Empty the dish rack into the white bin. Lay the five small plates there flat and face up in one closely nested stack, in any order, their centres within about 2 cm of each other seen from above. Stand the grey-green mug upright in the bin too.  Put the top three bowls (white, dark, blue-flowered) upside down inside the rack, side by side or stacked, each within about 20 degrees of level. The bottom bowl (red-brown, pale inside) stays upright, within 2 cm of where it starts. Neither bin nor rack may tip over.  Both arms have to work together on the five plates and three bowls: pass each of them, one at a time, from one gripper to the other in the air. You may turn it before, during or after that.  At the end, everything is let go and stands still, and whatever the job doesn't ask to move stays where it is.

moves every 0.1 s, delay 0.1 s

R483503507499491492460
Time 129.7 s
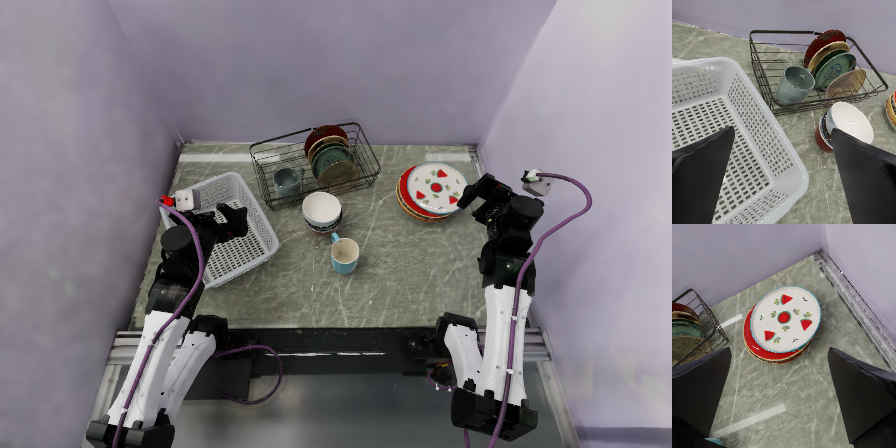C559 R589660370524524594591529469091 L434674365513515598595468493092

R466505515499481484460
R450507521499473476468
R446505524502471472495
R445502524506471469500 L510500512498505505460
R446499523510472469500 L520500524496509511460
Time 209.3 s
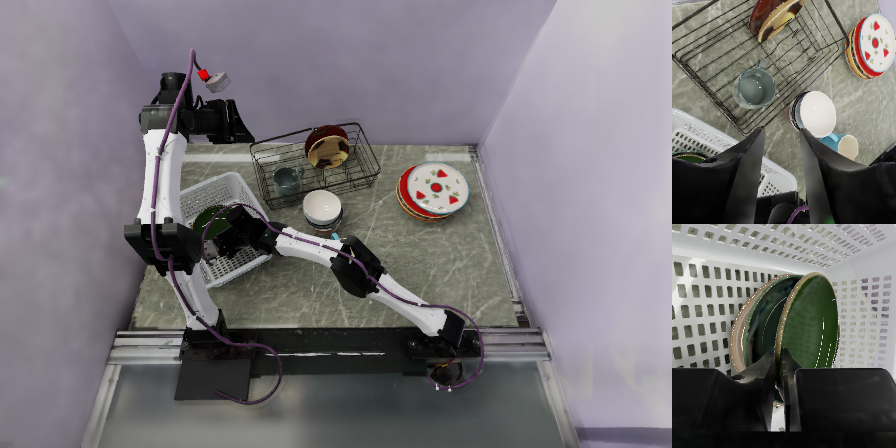C559 R410730373416552514466428560007 L444660411559558556581455462035

R501508501500499497505
R502510501499499496509
R504514500497499495500
R505516500496499495507
R506516499496499494505
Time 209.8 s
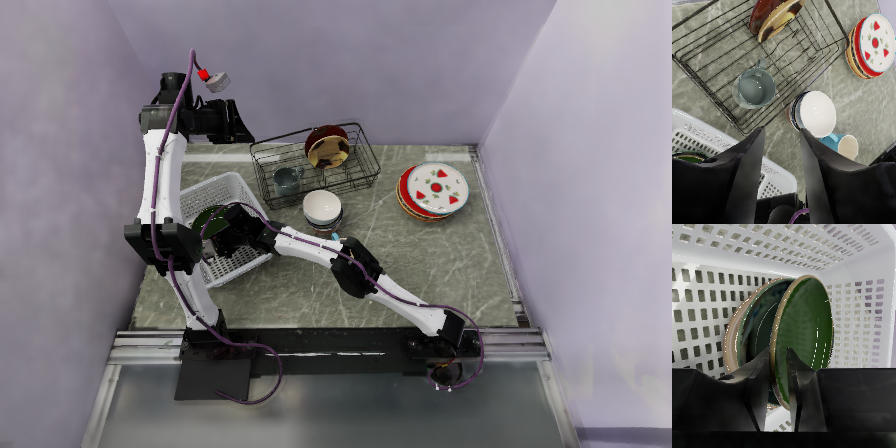C559 R408729373415552514466428560017 L444660411559558556581455462035

R508516497495499494505
R509516495493499493500
R510515493492499493500
R510512491491499493500
R511514488490499493500
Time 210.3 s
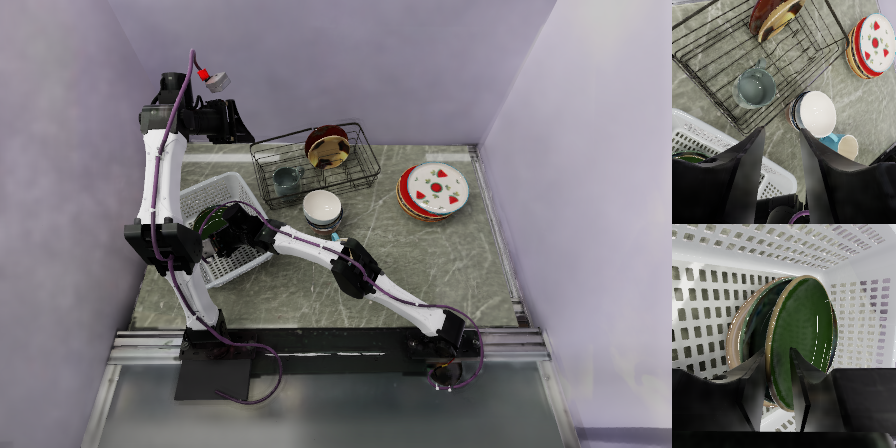C559 R409729373417554513464430562022 L444660411559558556581455462035

R512515487488499492500
R513515485487499492506
R514512484487498491506
R515509483488498492505
R515504482490499493500
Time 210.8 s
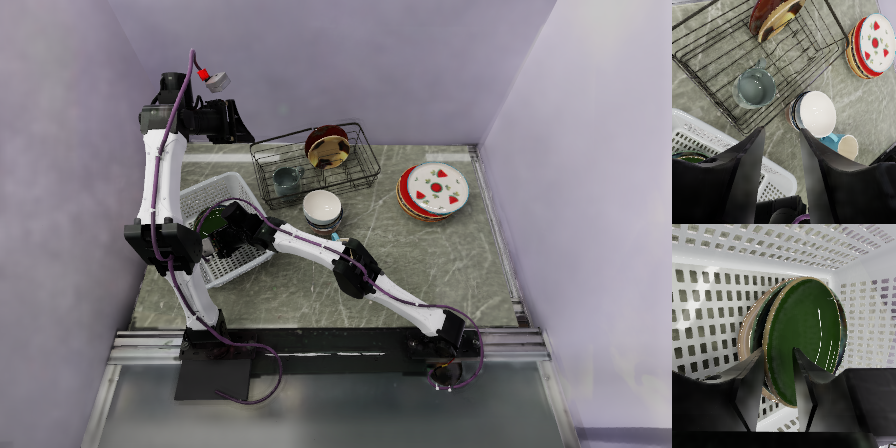C559 R411728370419558508461436567027 L444660411559558557581455462035

R517490485493498496521
R519472488496497499520
R516447491500496504514
R515432501504495510500
R518435508506494512500
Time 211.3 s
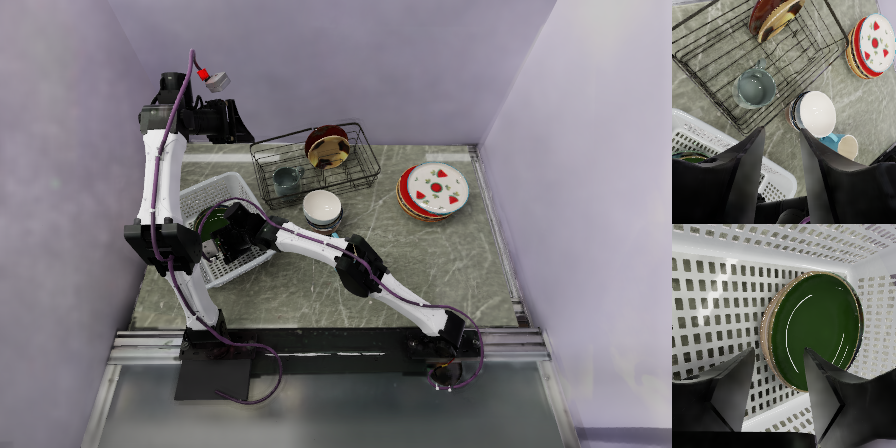C559 R415722367419559506460438568048 L444660411559558557581455462035

R523448512507493511500
R520471513504494506500
R523477516505495505500 L505507508503502503500
R525477515507494506500 L509515517507504505500
R531473513508493506500 L514522524511506508500
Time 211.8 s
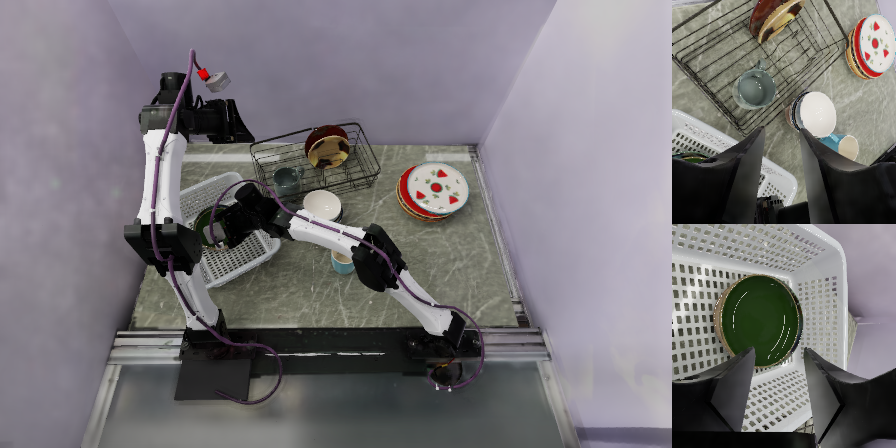C559 R420708372413548507465429561048 L445661412559557557580456460035

R525471510507494506500 L510518521509504507500
R526464514508494508500 L509515523512503508500
R528466513509493508500 L507512526514503508500
R534472513510493507500 L510519528515504510500
R529480510507494505500 L508514523512503508500
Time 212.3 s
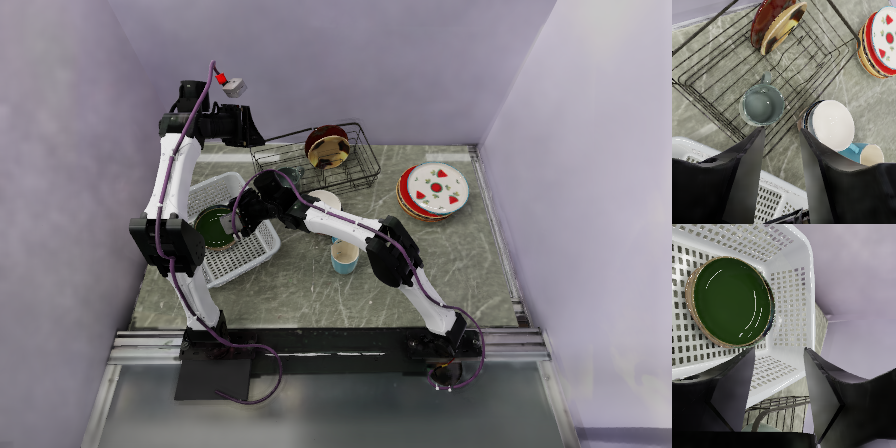C559 R428697379408539508471419551048 L450669418560555558580466450035

R530479511508494505500 L509514524513504508500
R532478509510494506500 L509516525514504508500
R538479510511493505500 L511522527515504510500
R532483508508495504500 L509519521511503508500
R533480510510495505500 L510517522512503508500
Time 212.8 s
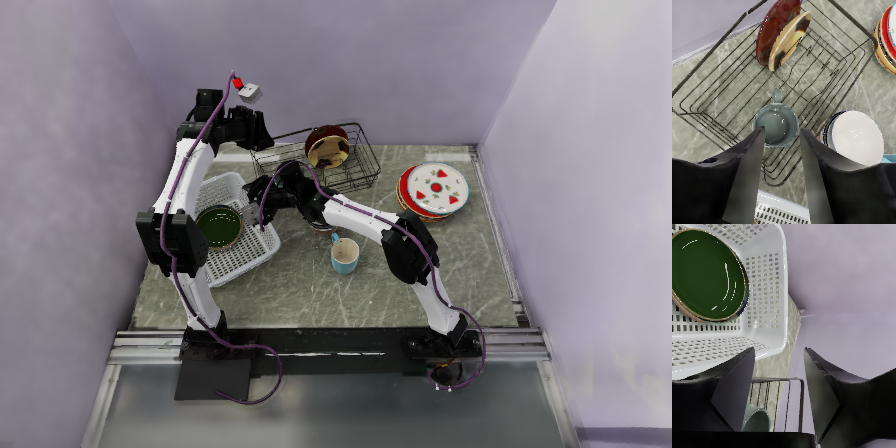C559 R439689387405530510476411539048 L455675424560552561578480441035

R535484508511494505500 L510518524514503508500
R542488508512493504500 L513526526514503509500
R534491506509494503500 L510523521511502508500
R536491507510495504500 L512521522512502508500
R538494505512495504500 L511524524513502508500
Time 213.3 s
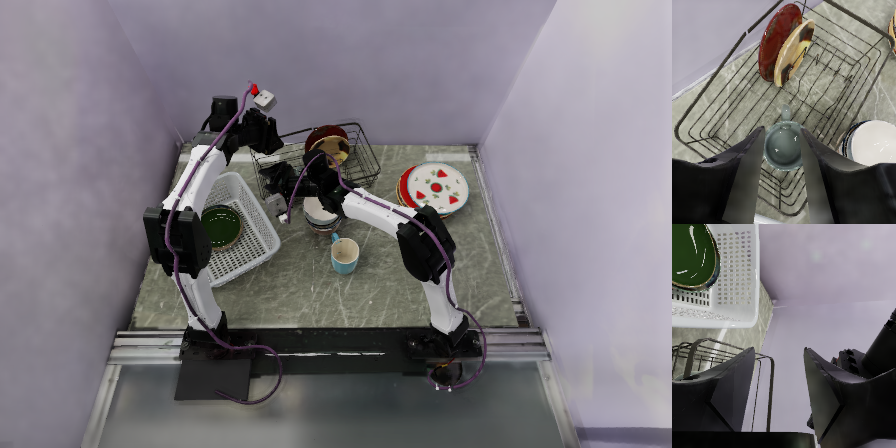C559 R450682394403521512483405526048 L460678428561546565575495434035

R545498505513494504500 L514532525513502509500
R549500507515494504500 L518537526514503509500
R552501509517495505500 L520540528515503509500
R548504505517495505500 L519540528515503509500
R546508499518494504500 L520542529516502509500
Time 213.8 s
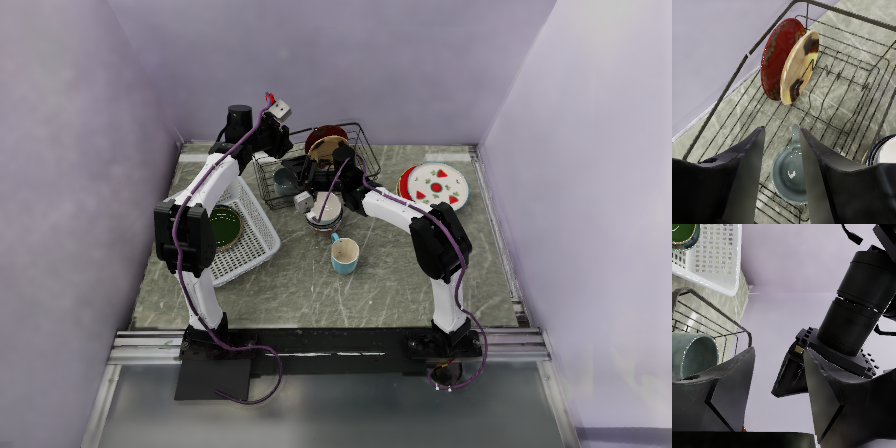C559 R467682400402512513489401508048 L467687434562540568570512430035

R543508496519494504500 L521540530517502509500
R542509494518494504500 L521539528516502509500
R530505493513495502500 L514530523512500507500
R517502490508495501500 L510527521508499505500
R507502489503496500500 L506524520506498504500
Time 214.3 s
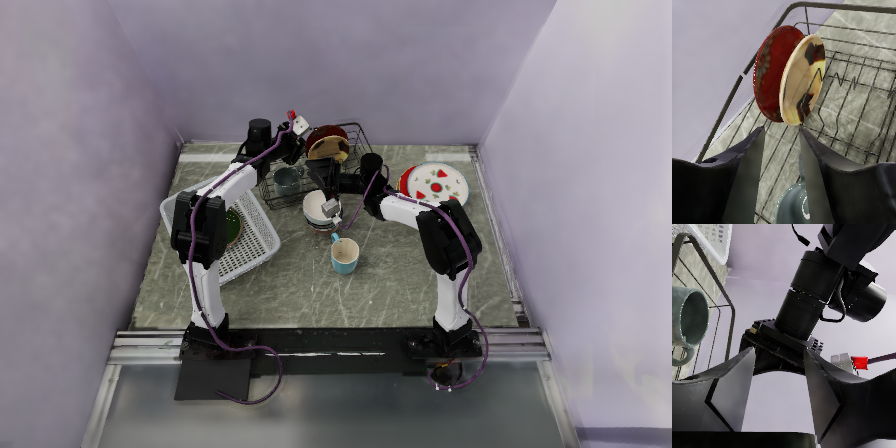C559 R479683403401504512494401487048 L475696440563533570565529429035

R506506489500497499500 L506525520505498503500
R506510490498498498500 L507527519503498503500
R506512491496498497500 L508522518503498502500
R504511493496498497500 L507515517504498502500
R503507496497499498500 L506510517504498501500
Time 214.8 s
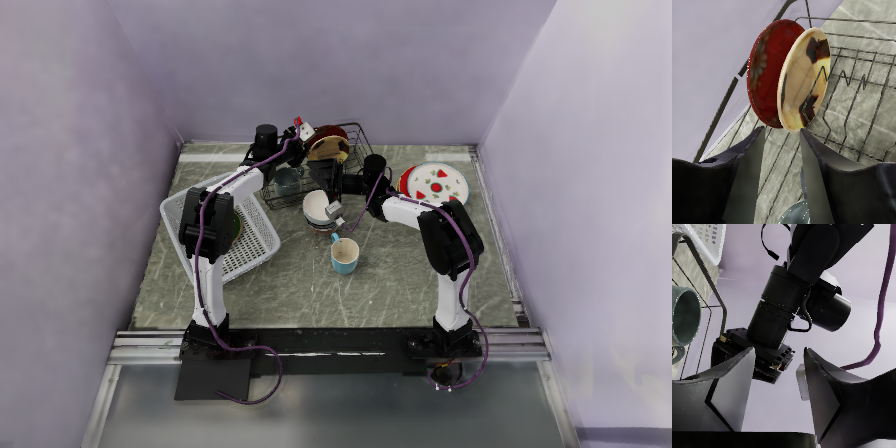C559 R480683400400503509495401485048 L477703443562533571563532430035

R501507497497500498500 L505510516504498501500
R501507499497500498500 L505512516503498501500
R501505501 L505514515503498502500
R500503502 L504513513502498502500
R500500502 L503511511501497502500
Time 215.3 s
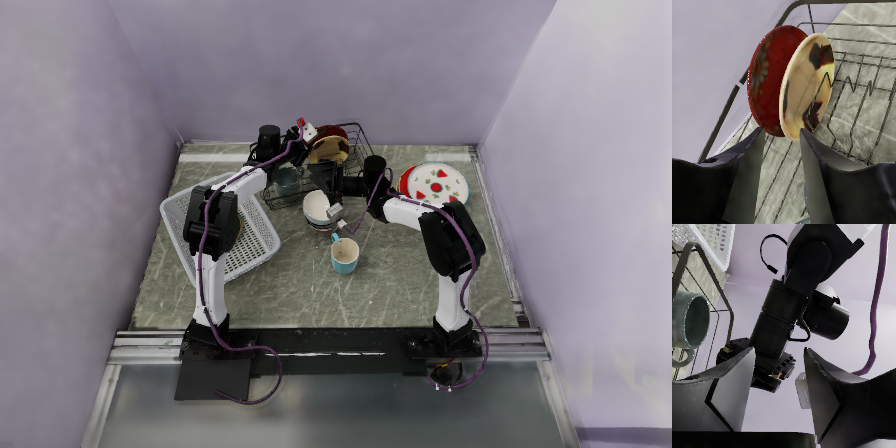C559 R480685399400505508494401488048 L479704446563531572563535430035

R500499502 L501509510501497501500
R500498502 L501508510
R500498502 L500509509
R500498501 L500510509
R500498501 L500510507
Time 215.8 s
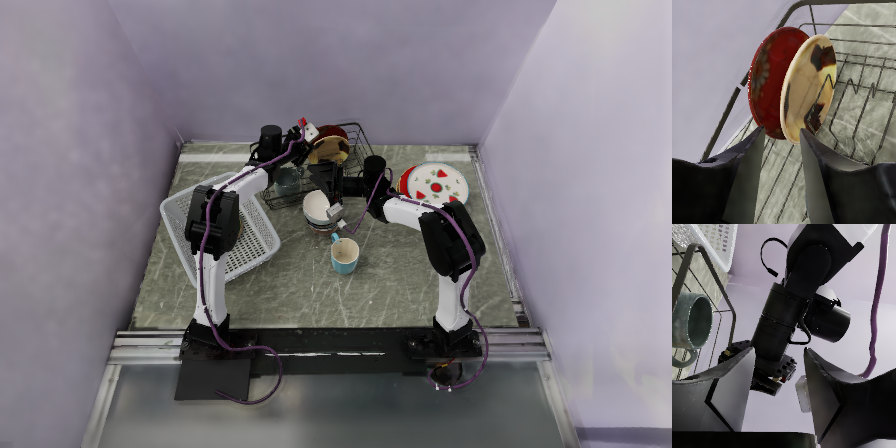C559 R480685399401506508493401488048 L479704447562530573563536431035

R500498501 L501507504
R500498502 L501502502
R500498501 L500497501
R500498501 L500495501
R500498501 L500498500
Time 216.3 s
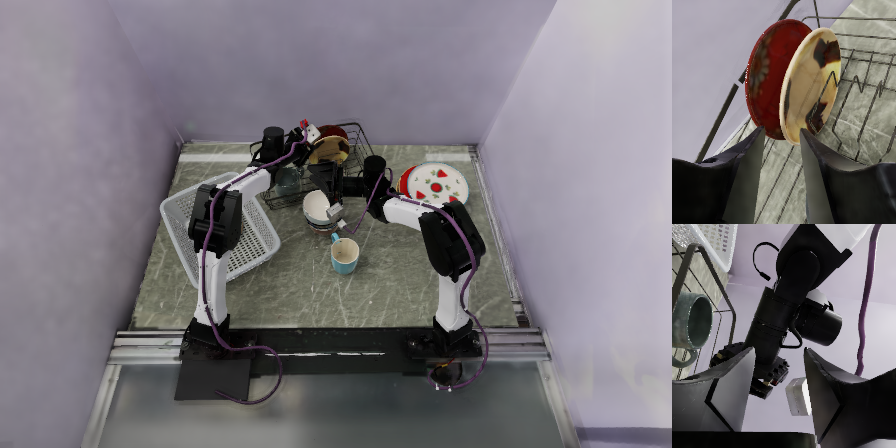C559 R480685399401506508493401488048 L479706448560531574564536432035

R500498501
R500498501
R500498501
R500498501
hold
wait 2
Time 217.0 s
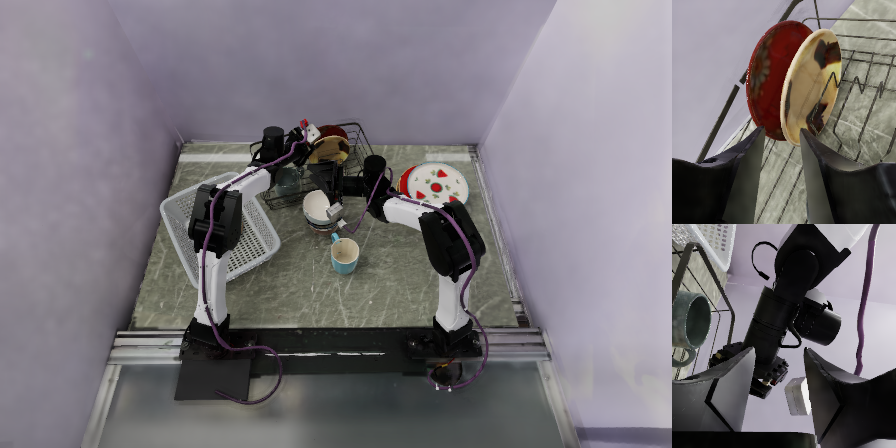C559 R480685399400505508494401488048 L480706448560531574564536432035

hold
L500501501
L502503502500501499500
L503504504
L504507506501502499500
L505511507
L506514507
L507514508
L508513509
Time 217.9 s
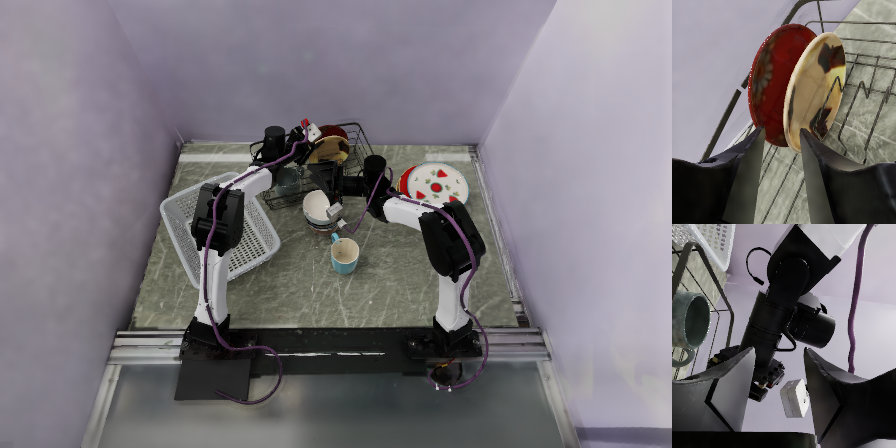C559 R480684399400505508494401487048 L480708451561529574564537433035

L508512509
L509513508
L509514506
L509514506
L508514505
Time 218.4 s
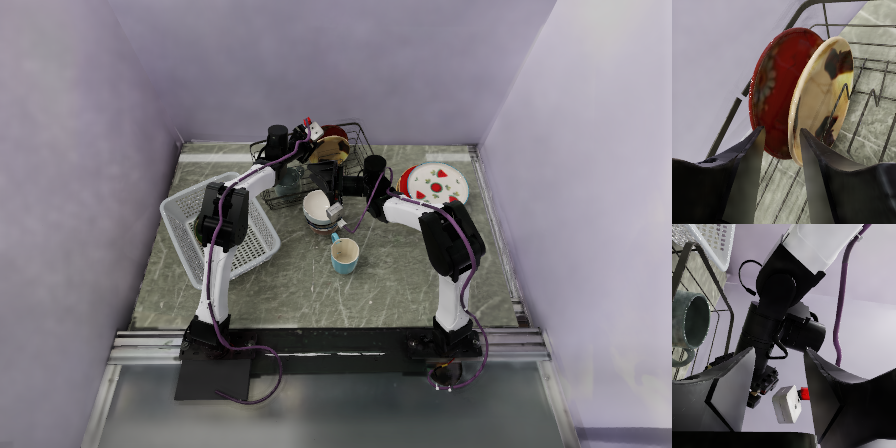C559 R480684399400505508494401487048 L482709456561528574564538433035

L506514505
L504514503497501500491
L504515501496501501491
L503514499496501501479
L503513498496501501484
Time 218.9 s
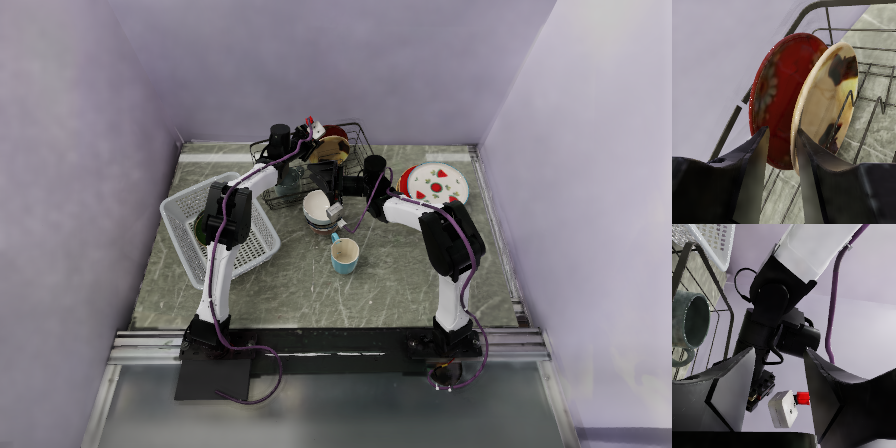C559 R480684399400505508494401487048 L484710458562527574564538433023

L501512498497501501489
L498510501
L497510501
L498509500
L499508499
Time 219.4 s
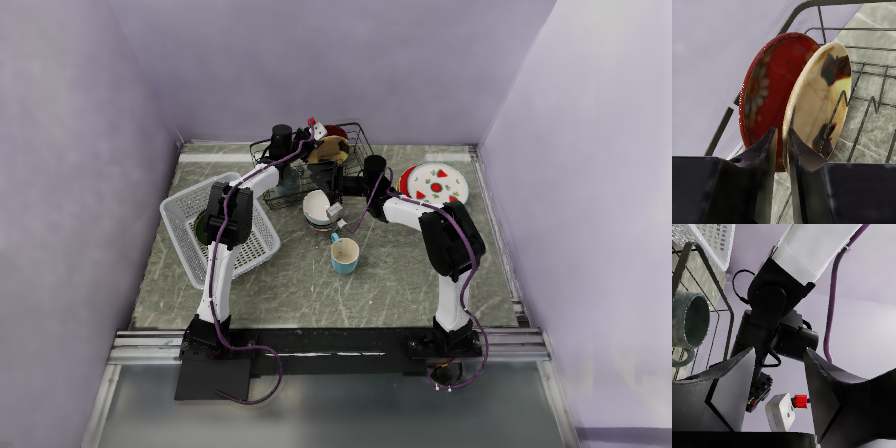C559 R480684399400505508494401487048 L485712457562528573563537432013

L499505499498499500487
L499503499499500500487
L499502500499499500494
L498502500499499500495
L498502500
L498502500
L498496500
L499490500
L498477501500499501496
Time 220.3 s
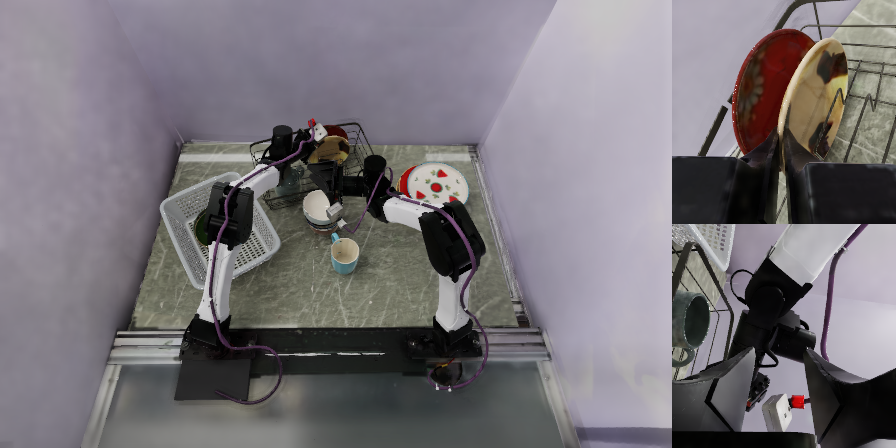C559 R480684399400505508494401487048 L485713457563529572562536431005

L498465501
L498448501503499501496
L498431502505500500496
L499413499507500499496
L500414499509500497496
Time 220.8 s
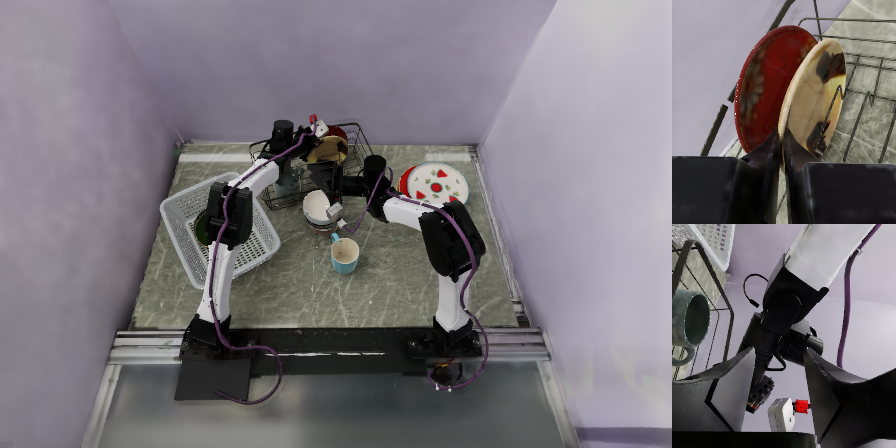C559 R480684399400505508494401487048 L484712456560539570561534428005

L502415501512500494496
L504416503515501492496
L505416503516501492496
L505416504517501492496
L505416504517501491496
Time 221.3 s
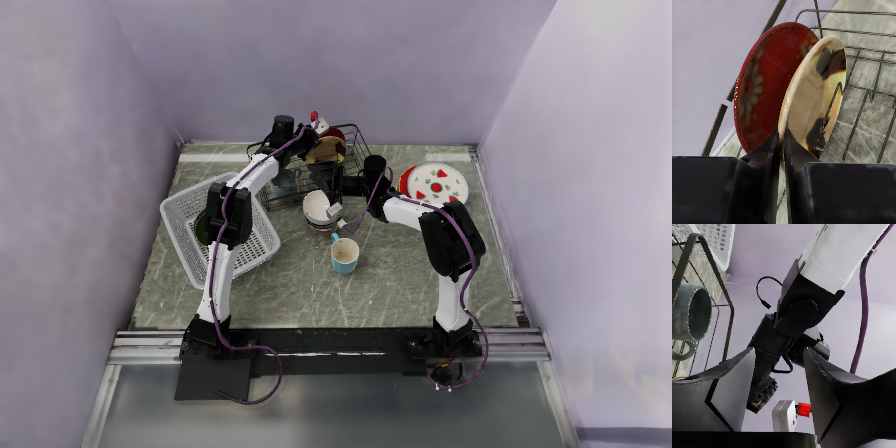C559 R480684399400505508494401487048 L483711455558544569561533428005

L505417504517501491496
L506419504517501491496
L505420504517501492496
L505423504517501492496
L506411500516502493496
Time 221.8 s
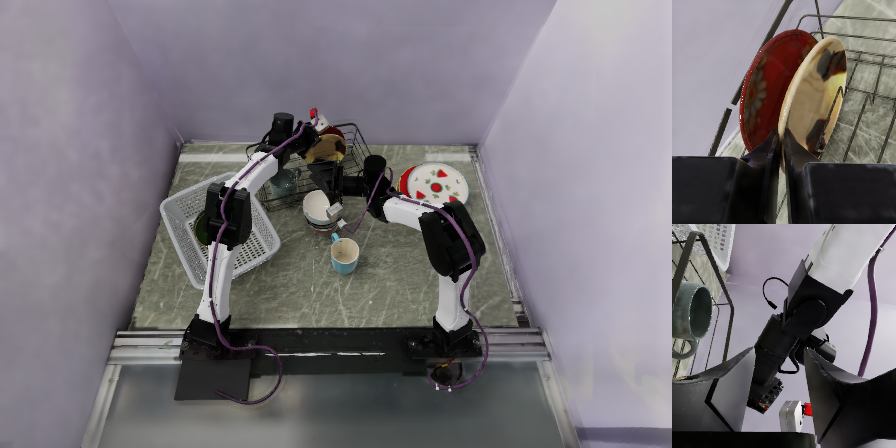C559 R480684399400505508494401487048 L483703456559539571562534429005

L508420490512502495496
L507461481
L494524478484499504496
L496579492475499508496
L498612505470498511496
